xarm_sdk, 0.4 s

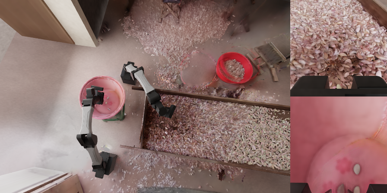R -138 61 299, 1 48 -88, 100 1 2, 31. L 434 39 388, 76 -21 -62, -25 -97 2, 8. Camera 299 -158 1476, -6 28 -96, 98 22 0
right.set_servo_cartesian([-137.9, 61.2, 299.4, 179.0, -28.9, 90.9])
right.set_gripper_position(352)
left.set_servo_cartesian([434.4, 39.0, 388.3, 177.9, -51.9, -13.1])
left.set_gripper_position(91)

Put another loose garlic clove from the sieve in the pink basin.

right.set_servo_cartesian([-137.9, 61.3, 299.5, 179.0, -28.9, 90.8])
right.set_gripper_position(354)
left.set_servo_cartesian([432.5, 40.9, 381.1, 179.1, -50.8, -14.0])
left.set_gripper_position(26)
